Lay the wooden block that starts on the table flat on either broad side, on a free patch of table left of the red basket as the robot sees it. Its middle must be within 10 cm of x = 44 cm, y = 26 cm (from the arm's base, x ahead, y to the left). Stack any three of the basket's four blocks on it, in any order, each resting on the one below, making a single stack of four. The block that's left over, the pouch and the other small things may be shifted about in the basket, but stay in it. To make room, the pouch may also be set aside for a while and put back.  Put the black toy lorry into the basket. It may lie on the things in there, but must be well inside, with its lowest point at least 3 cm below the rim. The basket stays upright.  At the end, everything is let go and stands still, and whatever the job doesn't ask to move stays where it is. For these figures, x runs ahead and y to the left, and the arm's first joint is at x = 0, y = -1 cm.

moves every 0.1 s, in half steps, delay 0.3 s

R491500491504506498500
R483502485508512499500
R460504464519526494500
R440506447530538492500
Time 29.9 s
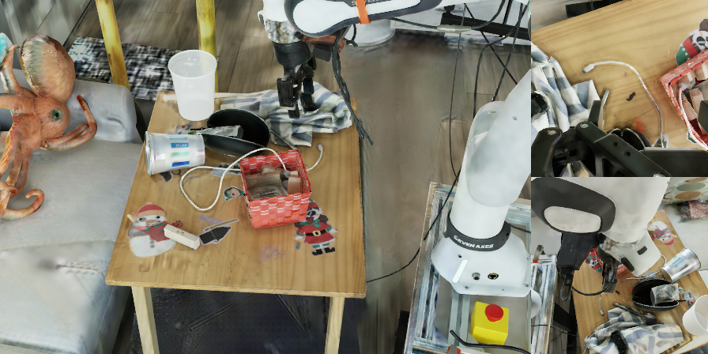C544 R522726530517598490463497407087e623646499

R413506430543552492500
R394508418550562492500
R382508415555568495500
R377508414556572498500
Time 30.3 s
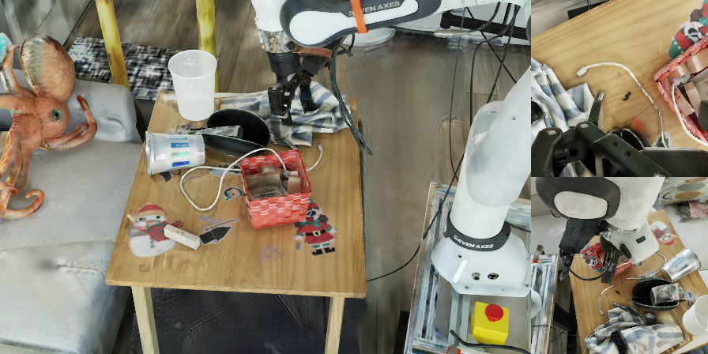C544 R518727524519598496451506413087e620646498

R376508415556572501500
R379506415556572504500
R379506415557572507500
R377506414557572509500
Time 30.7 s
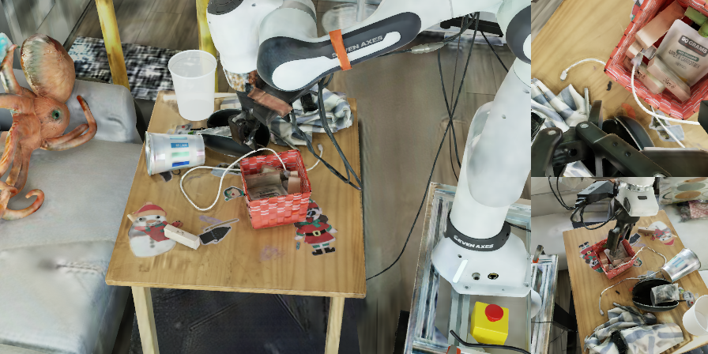C544 R504729510521596516426527438087e607646497

R380518413558570512500
R380528413557568514500
R383550416554564517500
R385564417553562519500
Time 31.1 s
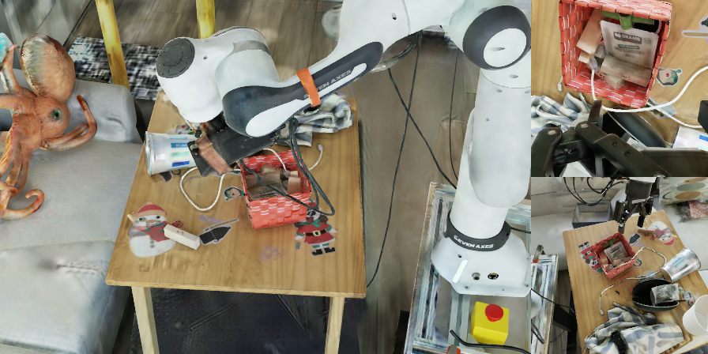C544 R489731496525590535409535476087e586652497

R388578419552558523500
R393578426551554522500
R419558444539540518500
R427542455530534517500
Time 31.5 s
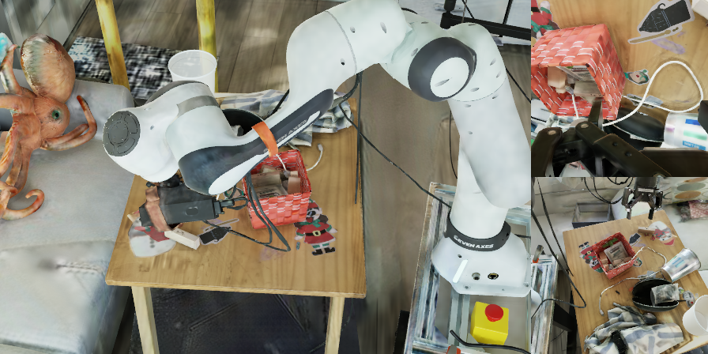C544 R474738483529581551404527513087e563666490

R443518466522528518500
R447522464521526525500
R459514471515518523500e470664432
R476508478510512517500e482624450
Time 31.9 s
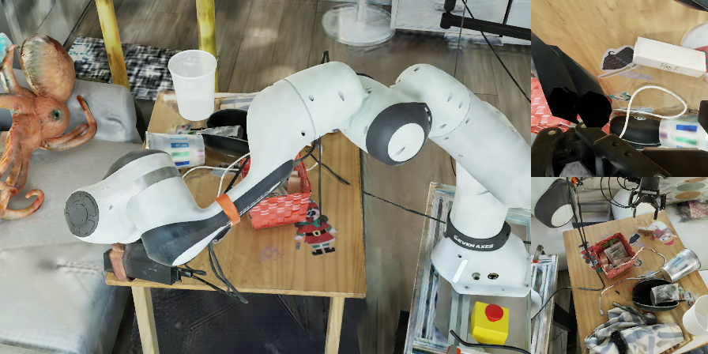C544 R464751474533571562407515533087e547689476

R491504486503510510500
R500498497498510506500
R502494501498508503500
R503492502499506502500
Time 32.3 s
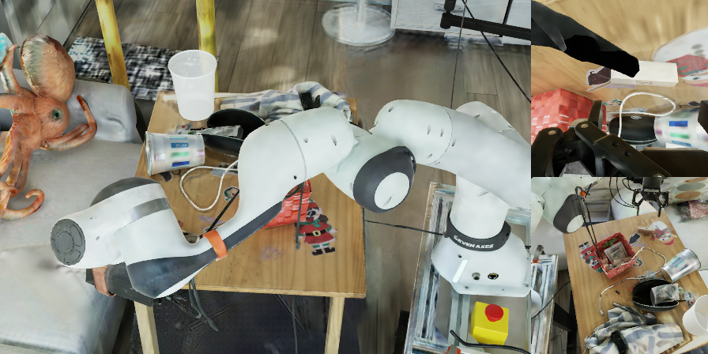C544 R458753471531568566408503539087e543707468

R503492500
R498494499
R500494497
R500494497
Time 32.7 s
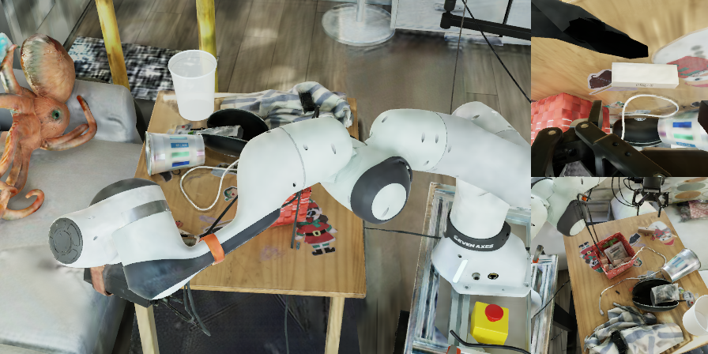C544 R458754471532569565409502542087e542712467

R500496497
hold
hold
R499498504
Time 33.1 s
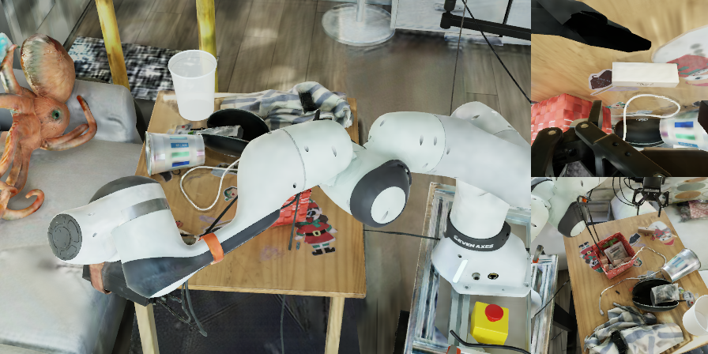C544 R458753470532570564410501543087e542713466

R499498504
R499498504
R499498504
hold
hold
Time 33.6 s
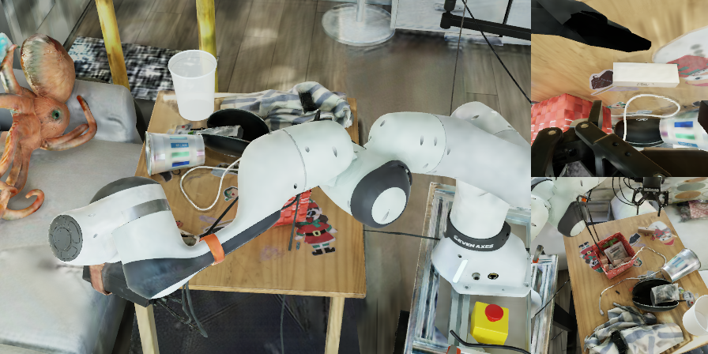C544 R458753470532570564410501543087e542713466

hold
hold
hold
hold
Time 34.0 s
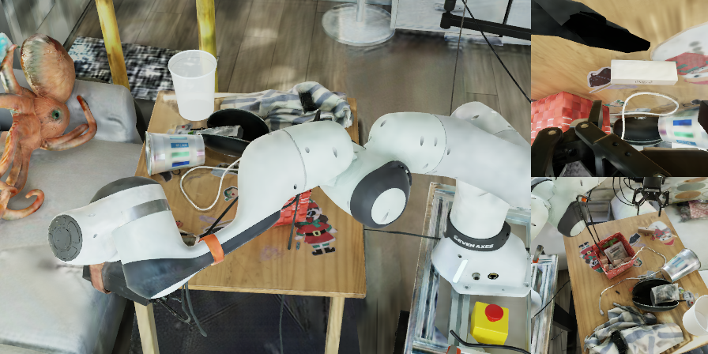C544 R458753471531569565410501543087e542713466

hold
hold
hold
hold
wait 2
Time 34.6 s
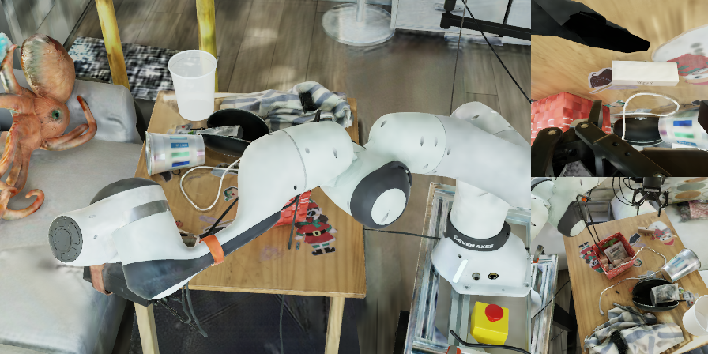C544 R458753470532569565410501543087e542713466

R500508503
R501516506500502500500
R503538512503504500500
R506556519504508501500
R506564522504508501500e498434543
R510558524503506502500
R515536523e506424544
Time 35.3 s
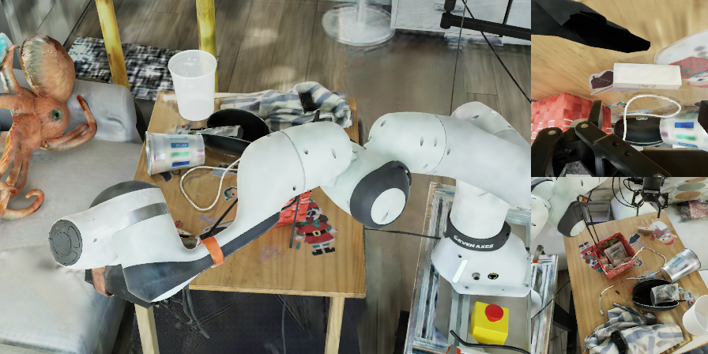C544 R458755471533568566410502543087e542713467

R516518522
R517508515
R514504505
R510502497
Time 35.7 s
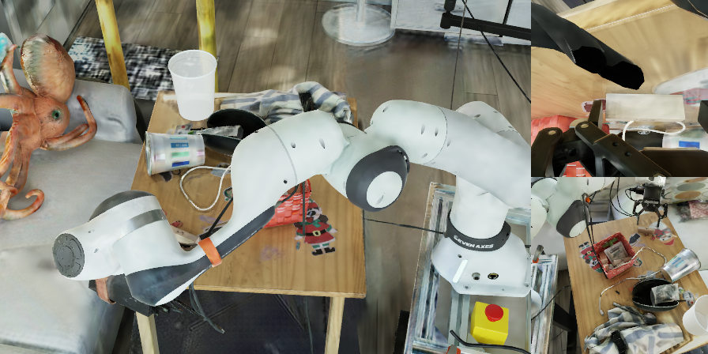C544 R459765475535566566411502546087e541707472

R506502492
R501504491
R500504490
R497502493
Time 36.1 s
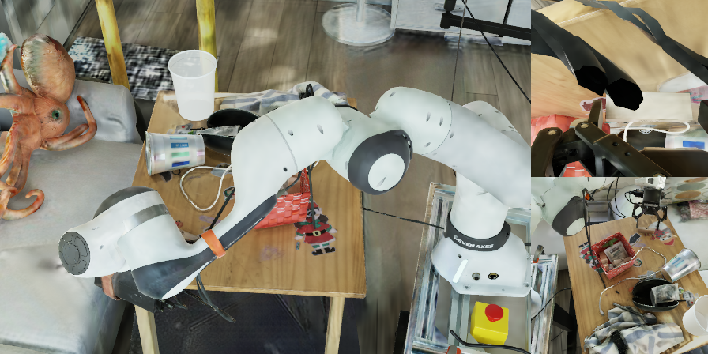C544 R461765478536566567411502546087e542701475

R497500498
hold
hold
hold
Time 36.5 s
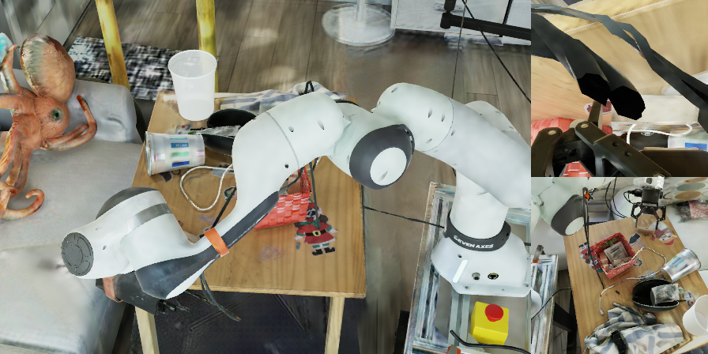C544 R461765476535567566411501546087e543699475

hold
hold
R497502500500500500460
R497502500500500500460
R497502500500500500460
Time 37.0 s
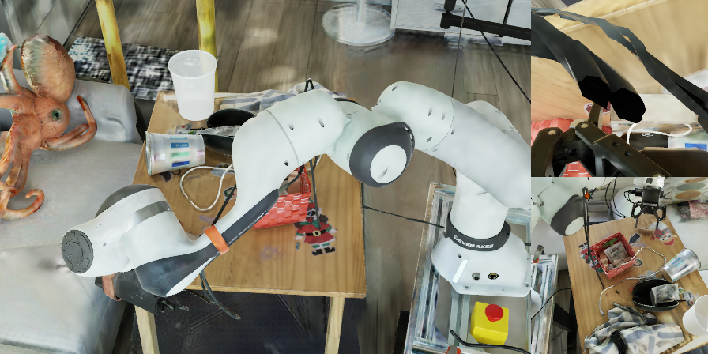C544 R461765476535567565411501546087e543699476

R497502500500500500460
R497502500500500500460
R497502500500500500460
hold
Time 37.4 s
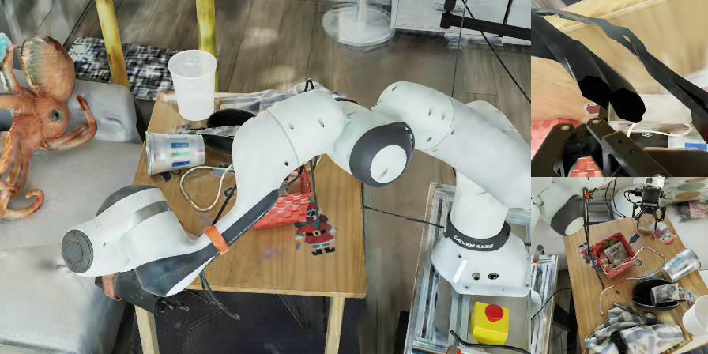C544 R461765476534567565411501546074e543699476

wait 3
R498492499
R498482499
R500462497493500500490
R504444495487498498490
R510434490470494498490
R521428485455492497490
R528436481440488498490
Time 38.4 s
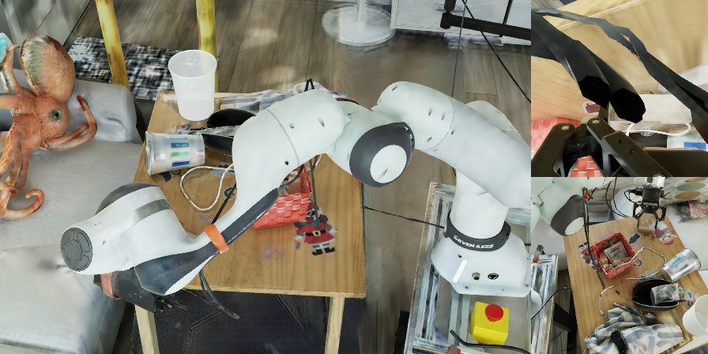C544 R460764476534569564411500546074e543697477

R538442481432486498490
R549452484431482500490
R555460485430480501490
R561468485430480504490
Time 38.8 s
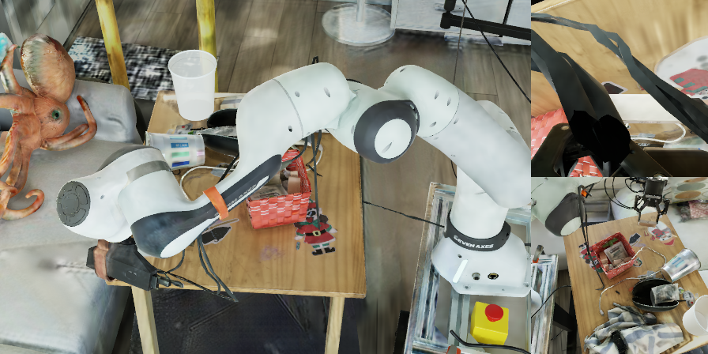C544 R459757473531582549410509542074e545689483

R563472484432478505490
R563478484434478509490
R564486482435478512490
R564496482435480515490
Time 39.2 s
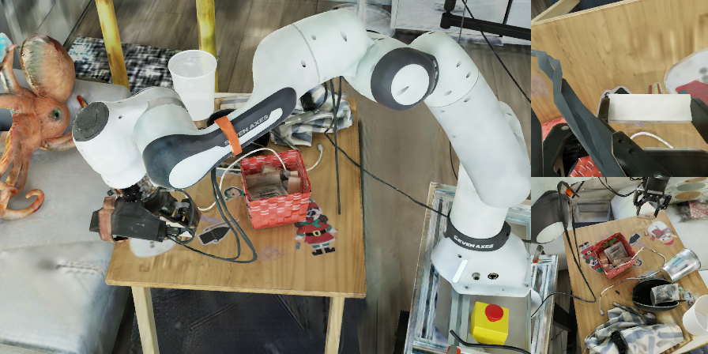C544 R461750469526595516406521529074e554674497

R564504482434480516490
R563510481434482519490
R560514482436484520490e586446503
R556518481439486523490e577454496
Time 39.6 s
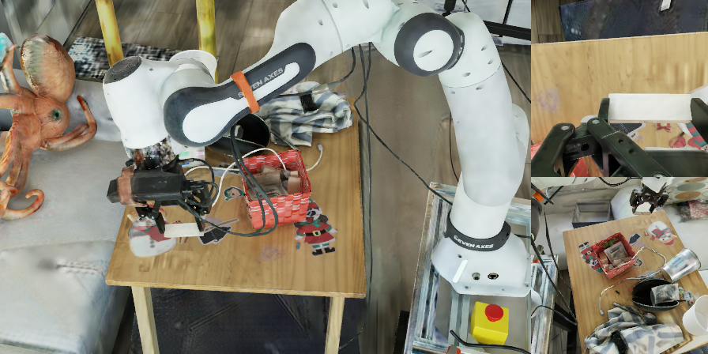C544 R465747464520596482403522510074e565663507

R551518480442488525490
R549526484454490523490
R545534486462494522490
R541546488477496515490
